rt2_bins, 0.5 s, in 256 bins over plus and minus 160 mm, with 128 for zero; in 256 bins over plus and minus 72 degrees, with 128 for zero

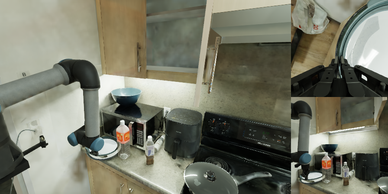R 514 160 65, 14 11 -98, 90 40 17, 4. Camera -77 -604 788, 82 48 -30, 51 -86 0

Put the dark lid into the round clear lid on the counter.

0 131 128 120 127 130 128 203
